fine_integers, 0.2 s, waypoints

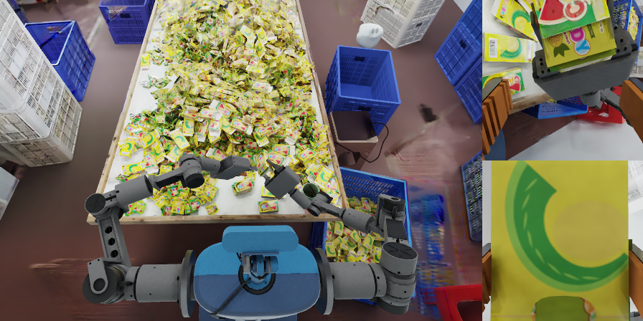R 487 -68 236, 56 73 39, -23 59 -78, 55. L 433 -2 285, 24 -72 -65, -5 -68 73, 55. Camera -123 40 1238, 54 -1 -84, -1 -100 0
48748,-6850,23648,-9627,6715,-751,5528,43298,-190,28483,22946,619,3015,5454

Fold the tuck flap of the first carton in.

46966,-5693,22691,-9169,8355,-15,5238,41215,1659,28668,23785,-3301,3656,5496
